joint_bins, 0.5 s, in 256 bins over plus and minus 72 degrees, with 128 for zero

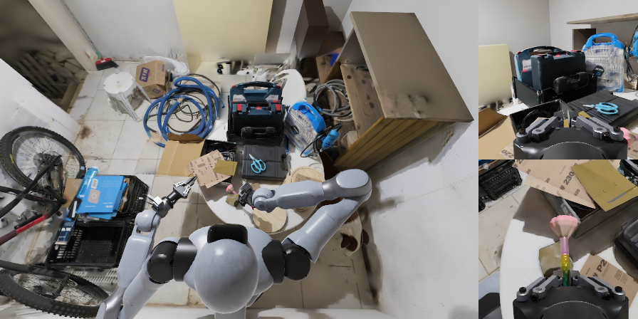R joints -138 -46 82 136 117 -25 38, 303 -40 114, 26 32 -91, 77 -63 0, 10. L joints 111 -54 -60 -134 -37 12 30, 368 196 247, 77 -60 -22, -62 -79 0, 8. Camera 26 -18 1247, 41 -1 -91, 1 -100 2

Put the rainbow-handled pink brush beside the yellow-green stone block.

121 113 120 126 112 133 122 0 128 128 128 128 128 128 128 23
